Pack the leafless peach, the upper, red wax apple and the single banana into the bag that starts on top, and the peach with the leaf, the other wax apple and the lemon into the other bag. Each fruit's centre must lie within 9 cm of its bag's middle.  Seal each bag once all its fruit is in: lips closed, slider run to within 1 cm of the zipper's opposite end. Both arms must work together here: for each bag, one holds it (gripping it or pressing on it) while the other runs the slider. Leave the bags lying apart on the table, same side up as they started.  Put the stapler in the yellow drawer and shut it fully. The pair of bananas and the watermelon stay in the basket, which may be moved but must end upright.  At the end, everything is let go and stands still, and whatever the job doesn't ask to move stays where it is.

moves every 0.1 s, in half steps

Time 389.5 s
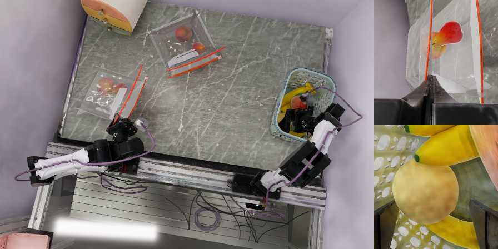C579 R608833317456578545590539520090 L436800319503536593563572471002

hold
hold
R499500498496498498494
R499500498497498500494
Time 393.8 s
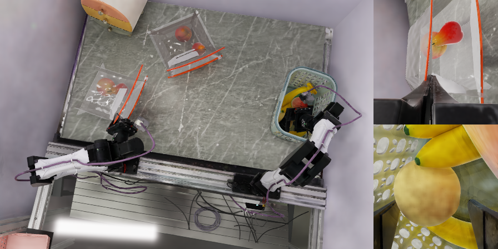C579 R608834318458580543591538519086 L436800319503536593563572471002

R484508505
R484508503
R484508503
R484508503
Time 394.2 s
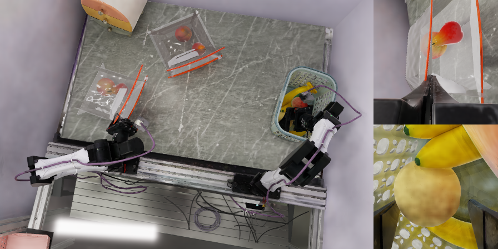C579 R608834318458580544591537519086 L436800319503536593563572471002

R484508503
R486508499
R489506496
R491506495
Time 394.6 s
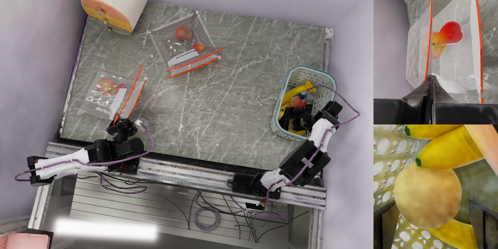C579 R607835319458579545591537519087 L436800319503536593563572471002

R492504494
R492504494
R492502494
R494502492
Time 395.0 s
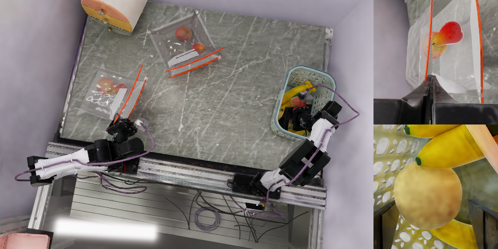C579 R607835319458579544591538520087 L436800319503536593563572471002

R495502494
R495500494
R496500495
R496500495
R499500496
R499500496
R499500496
R499500496
R499500496
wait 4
R497500497497500500494
R497500497499500498494
R499500498500500500489
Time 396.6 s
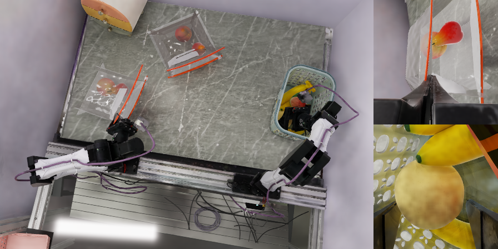C579 R606835319457579544590538520081 L436800319503536593563572471002

R500500500500500500489
R500500500500500500489
R503500503502500499489
R504502505503500497489
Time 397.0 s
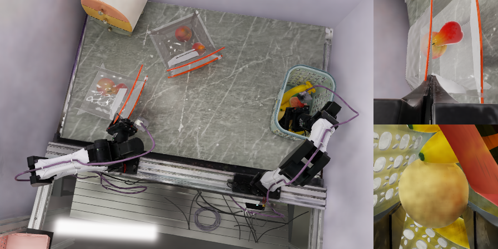C579 R605835318456579543590539519070 L436800319503536593563572471002

R504502505503500497489
R505502503503500497489
R505502503503500497489
R504502505503500497494
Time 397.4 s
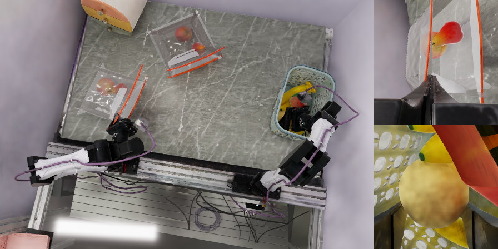C579 R605835318456579543590539519068 L436800319503536593563572471002

R503502503502500499494
R503502503502500499494
R503502503502500499504
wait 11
R510492497491500495500
R518484490480500491500
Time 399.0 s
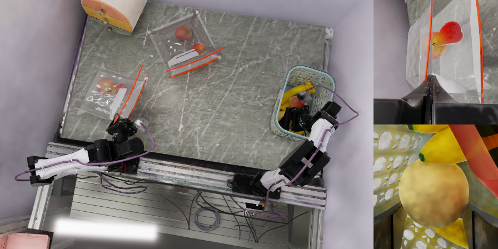C579 R605835318456579543590539519068 L436800319503536593563572471002

R523476487470500486500
R529468484463500483500
R527454483464504481500
R525442483466508481500
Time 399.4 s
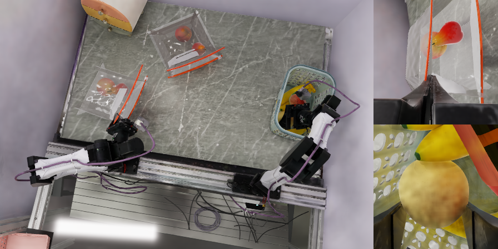C579 R607833317461587531592535517068 L436800319503536593563572471002

R517422483473512483500
R508406491481512487500
R502386496494512489500
R499370498504514489500
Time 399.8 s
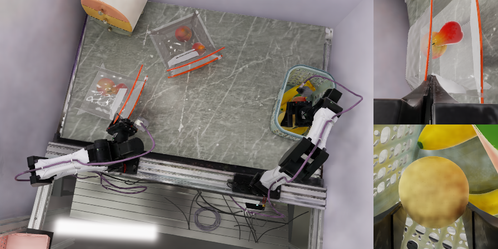C579 R608826316466591523594532511068 L436800319503536593563572471002

R496348498511514486500
R493332498516514485500
R490324498519512485500
R489324493517514486500
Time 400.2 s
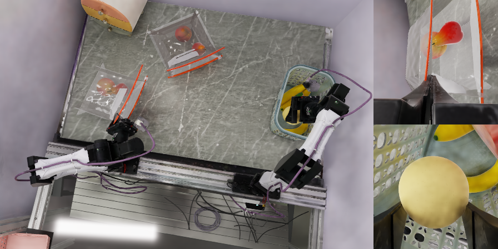C579 R609807318474592530597524510068 L436800319503536593563572471002

R488324489514514489500
R486324486512514490500
R486366483511512494500
R484416477504510499500
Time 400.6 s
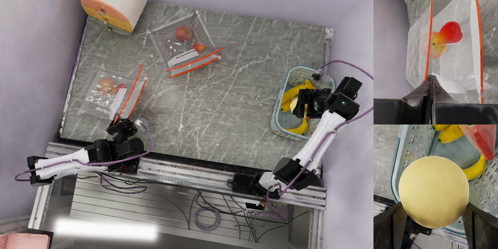C579 R609787320480590538598518508068 L436800319503536593563572471002

R484462474497508503500
R488470479498506501500
R493468485502506499500
R496468493505504496500
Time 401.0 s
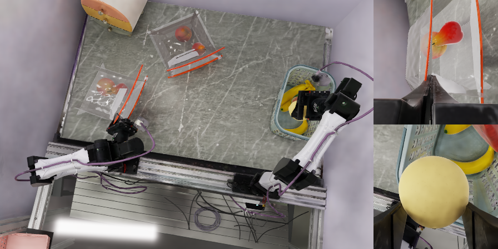C579 R607786317479591535598521506068 L436800319503536593563572471002

R500472497506504495500
R500482497505502496500
R500488497
R502492499
